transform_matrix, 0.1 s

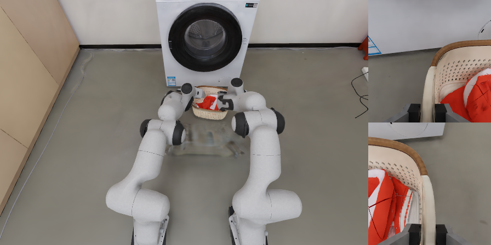R 781 -246 163, 31 -7 -95, -19 -98 1, 14. L 836 39 165, 56 -11 -82, -18 -98 0, 14. Camera -200 39 1307, 57 4 -82, 2 -100 -3
right matrix: 0.931 -0.190 0.311 0.781 -0.176 -0.982 -0.072 -0.246 0.319 0.012 -0.948 0.163; gripper: 0.014
left matrix: 0.806 -0.180 0.564 0.836 -0.145 -0.984 -0.106 0.039 0.574 0.003 -0.819 0.165; gripper: 0.014

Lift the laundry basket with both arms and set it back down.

right matrix: 0.924 -0.190 0.332 0.787 -0.178 -0.982 -0.065 -0.248 0.338 0.001 -0.941 0.159; gripper: 0.000
left matrix: 0.794 -0.195 0.576 0.841 -0.157 -0.981 -0.116 0.035 0.588 0.001 -0.809 0.161; gripper: 0.000
